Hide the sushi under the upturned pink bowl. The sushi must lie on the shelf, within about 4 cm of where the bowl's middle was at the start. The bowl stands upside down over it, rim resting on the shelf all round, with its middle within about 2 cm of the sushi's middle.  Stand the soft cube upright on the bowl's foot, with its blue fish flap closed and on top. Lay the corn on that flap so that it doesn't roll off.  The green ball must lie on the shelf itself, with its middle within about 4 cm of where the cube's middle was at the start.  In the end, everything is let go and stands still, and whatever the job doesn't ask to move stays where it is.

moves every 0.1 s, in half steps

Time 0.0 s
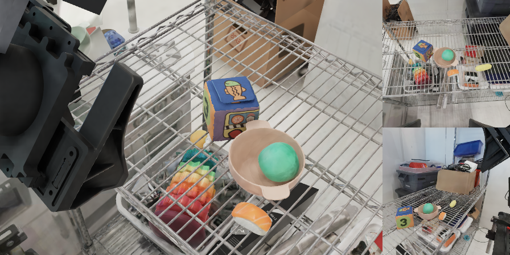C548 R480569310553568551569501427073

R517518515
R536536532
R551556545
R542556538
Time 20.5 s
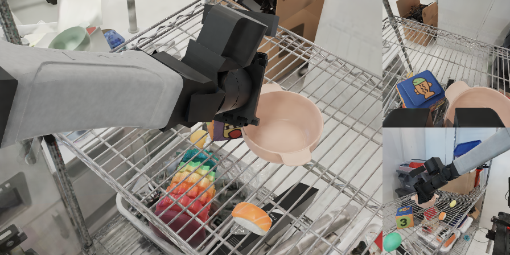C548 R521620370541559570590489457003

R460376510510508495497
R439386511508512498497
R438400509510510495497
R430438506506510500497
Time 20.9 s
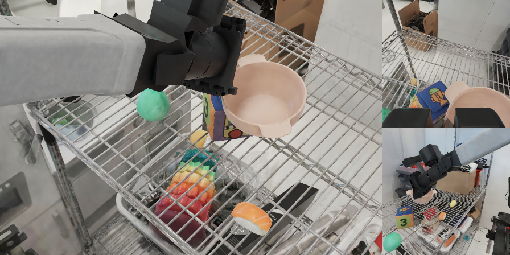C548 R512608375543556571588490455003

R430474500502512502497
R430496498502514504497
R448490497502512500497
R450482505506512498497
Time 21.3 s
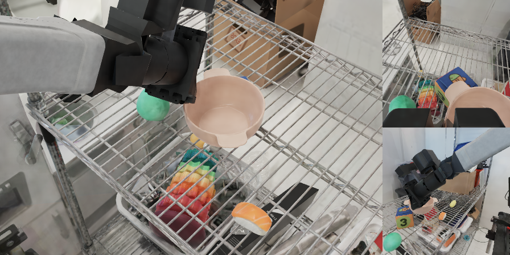C548 R499616375542562566587492452003

R455472510510514495497
R449478511510514495497
R462470508510512495497
R472484506512512497497
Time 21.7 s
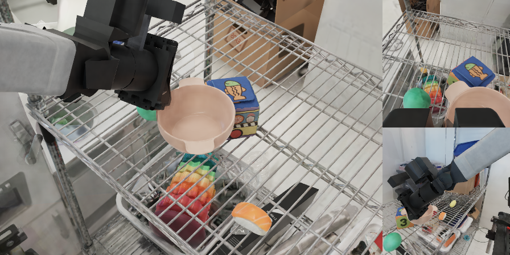C548 R489621377544564563586492449003

R482496505512514497497
R488504501510512497497
R494524496506512498497
R498540494502508500497
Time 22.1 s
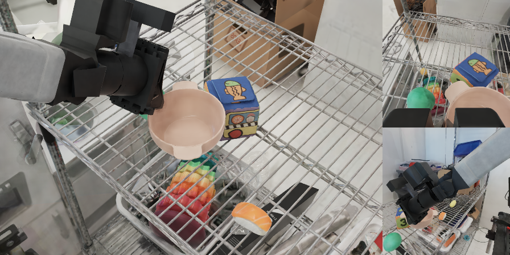C548 R487623377547562563583493444003

R498554492498506500497
R497554486496504502497
R499542484494504502497
R499526488
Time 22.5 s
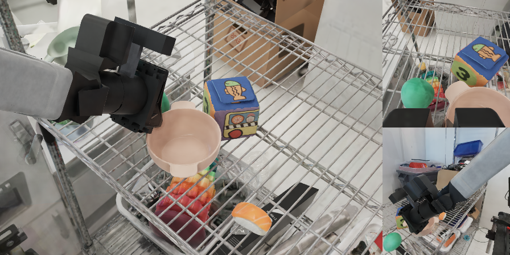C548 R486634376547565559582493443003

R502516492498502500497
R500514494
R500516492
R500514492498500500497
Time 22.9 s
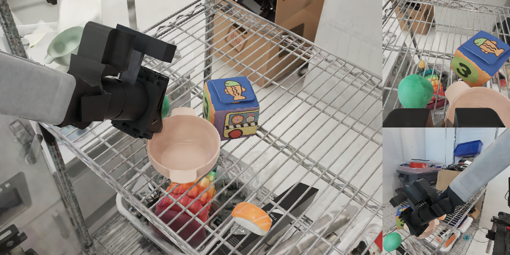C548 R486637376547566559581493442003

R498514492
R497514490496500500497
R499512490
R497512490
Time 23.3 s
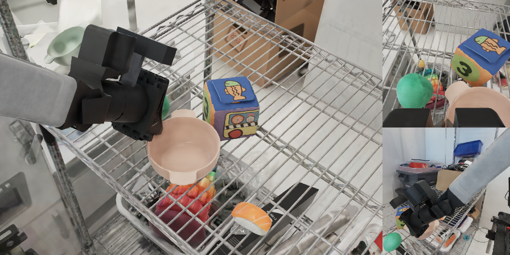C548 R486638376547566558581493442003

R497512490
R497512488
R497512488
R497512488
R497512488
R497512488
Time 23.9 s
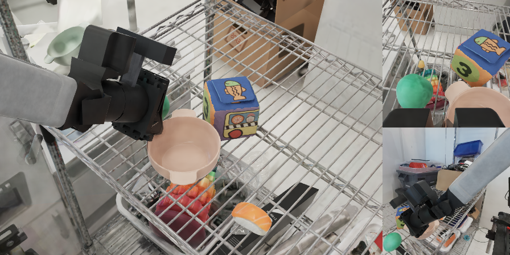C548 R487638376548565559581493442003

R495512488
R495512488
R495512488
R495510488494500502497
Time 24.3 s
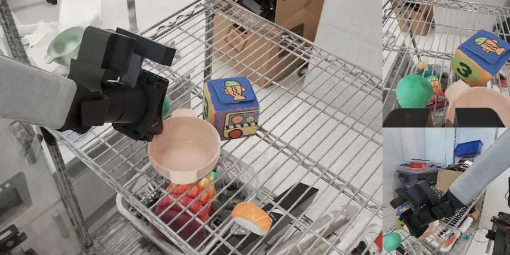C548 R486638376548565559581493442003

R495510488494500502497
R495510488494500502497
R495510488494500502523
R495510490494500502523
R495508490494500502520
R505488510
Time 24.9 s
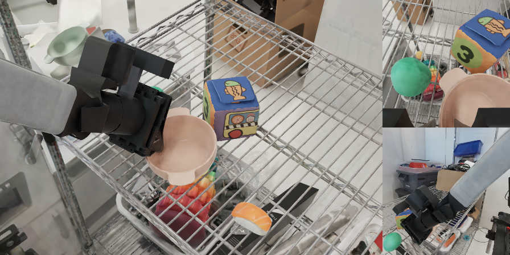C548 R484643371545571554581491443026

R511472523512500495500
R513468525512500493500
R513468525512500493500
R511470525512500493500
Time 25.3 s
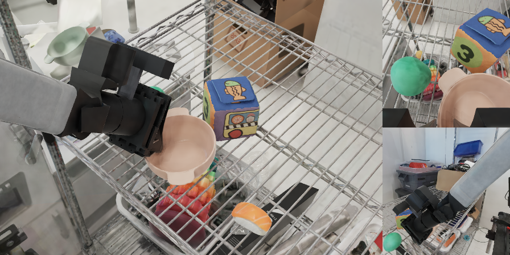C548 R484643371545571554581491443025

R516428531520500491500
R518386535525500489500
R522356529529500486500
R525330525531500486500
